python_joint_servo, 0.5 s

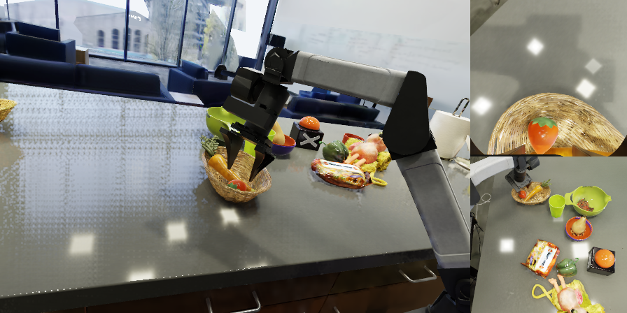R joints 36 132 130 -85 -26 -94, 354 296 69, -21 38 -90, 78 63 8, 57. Camera -133 549 344, 83 -39 -40, -33 -92 21
arm.servo_j([0.621, 2.308, 2.275, -1.485, -0.451, -1.634])
arm.gripper.move(0.057)

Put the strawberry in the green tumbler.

arm.servo_j([0.667, 2.357, 2.256, -1.466, -0.381, -1.562])
arm.gripper.move(0.056)
